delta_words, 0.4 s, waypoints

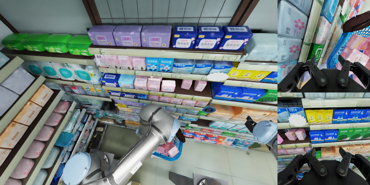R 568 617 199, 26 42 87, 96 0 -29, 87. L 126 1135 344, 17 78 60, 18 57 -80, 82. Camera 764, -8 83 55, 100 10 0

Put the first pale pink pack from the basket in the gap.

R right 1 away 1 tipaway 0 open 1 L left 95 down 140 near 80 tipnear 11 cw 14 tipleft 15 close 1
